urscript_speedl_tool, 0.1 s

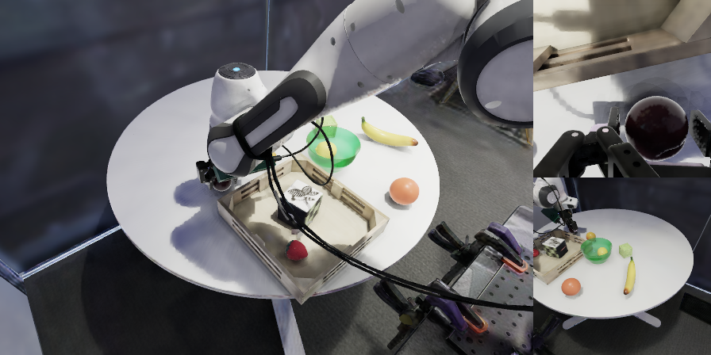R -111 590 556, -17 98 9, -88 -11 -46, 66. Camera 612, 1 71 70, 100 -1 0

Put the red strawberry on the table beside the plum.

speedl(in_tool([0.000, 0.004, 0.001, 0.00, 0.00, 0.00]), a=5)
rq_move(67)
